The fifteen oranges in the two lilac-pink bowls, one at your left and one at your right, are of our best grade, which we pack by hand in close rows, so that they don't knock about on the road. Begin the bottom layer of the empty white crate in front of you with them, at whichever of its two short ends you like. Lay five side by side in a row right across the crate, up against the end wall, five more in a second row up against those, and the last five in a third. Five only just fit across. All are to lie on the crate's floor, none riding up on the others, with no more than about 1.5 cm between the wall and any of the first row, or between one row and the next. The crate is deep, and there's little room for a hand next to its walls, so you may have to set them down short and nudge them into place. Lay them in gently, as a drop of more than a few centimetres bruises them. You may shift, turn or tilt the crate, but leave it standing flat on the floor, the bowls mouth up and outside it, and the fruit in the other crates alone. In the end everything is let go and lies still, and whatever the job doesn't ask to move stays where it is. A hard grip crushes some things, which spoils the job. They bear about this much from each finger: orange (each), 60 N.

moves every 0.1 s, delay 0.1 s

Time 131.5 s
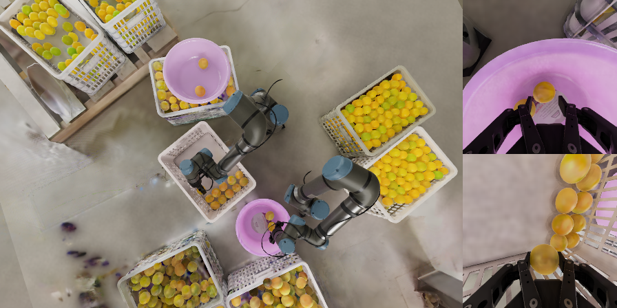C585 R459849221518586451564452440060 L577850160500600500454500411061

L501510500500501499519
L501514500501501499518
L501514500501500499506
R502506498 L501512500
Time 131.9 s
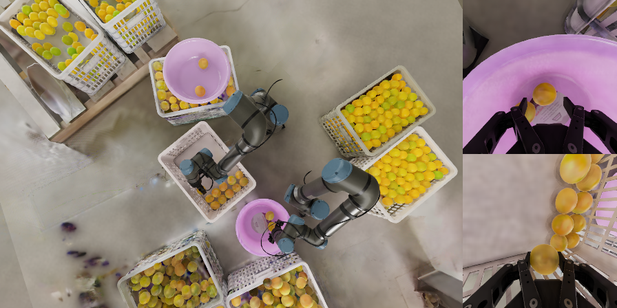C585 R459849221518585451564452440060 L577853160500600500453500412080

R504511496 L500511500
R505515494 L500510499
R505514493 L500511500
R504514493 L501512500
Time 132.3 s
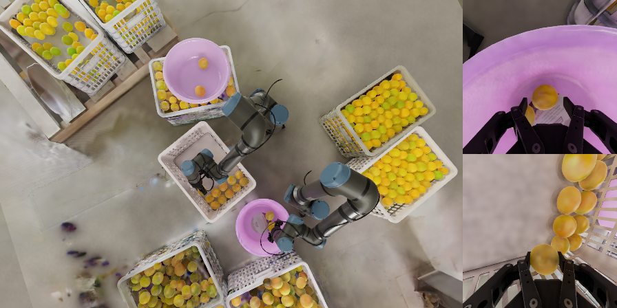C585 R460853219518585451564452440060 L577857160501600500453501412079

R503510495 L501509500
R503509496 L500508500
R503509495 L500508500
R503509495 L500508500
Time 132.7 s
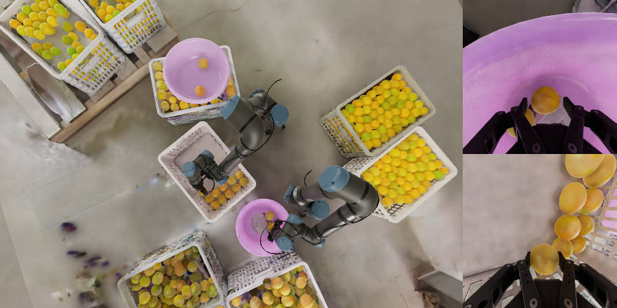C585 R461857218518585451564452440060 L577860160501600500453501412079

R502506496 L501506500
R501503498 L500503500
R501502498 L500503500
R501501499500500501514 L500501500500500500460
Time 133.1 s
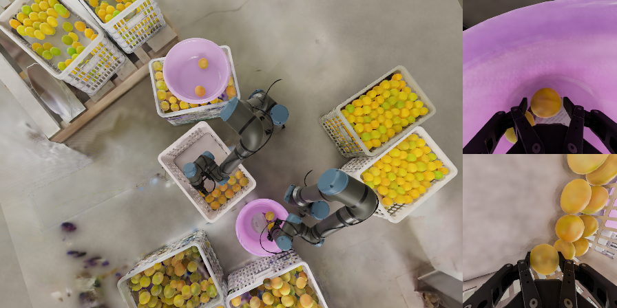C585 R462859217518585451564452440060 L577862160501600501453501412079

R501501499500500501507 L500499500500500500460
R501501500500500501507 L500498500500500500460
L500498499500500500460
L500497499500500500460
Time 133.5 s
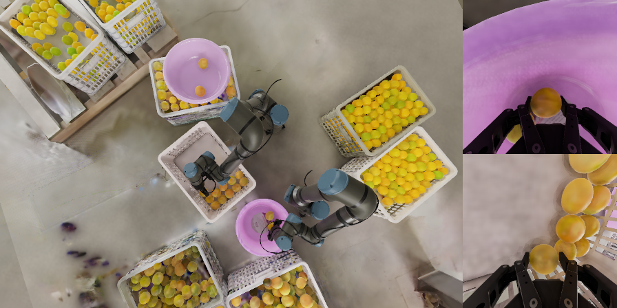C585 R462859216517586451564453440067 L577862161501600501453501412061

L500497499499500500460
L500496499499500500460
L500496499
R498494502 L500492500
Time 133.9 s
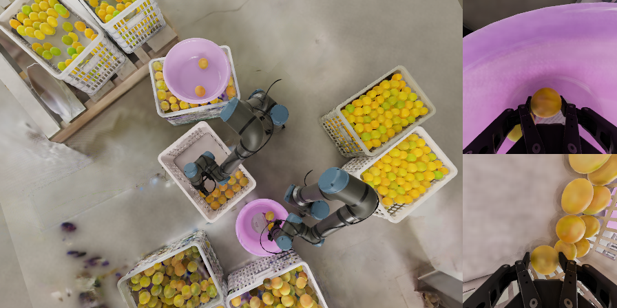C585 R462859216517586451564453440066 L577861161501600500453500412061

R497489505 L500488499
R496486507 L500485499
R495485508 L500486499
R496486508 L500486499
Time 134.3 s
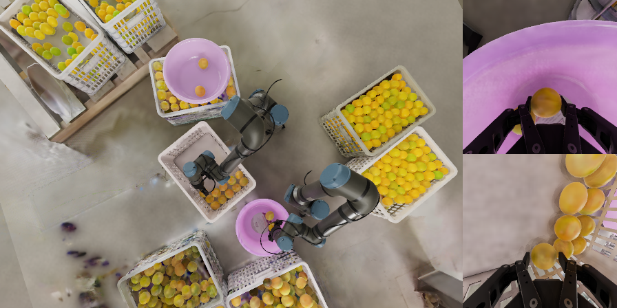C585 R461856218517586451565453440066 L577857161501600500453500412060

R496485508 L500486499
R497491505 L500490499
R498496503 L500495498
hold
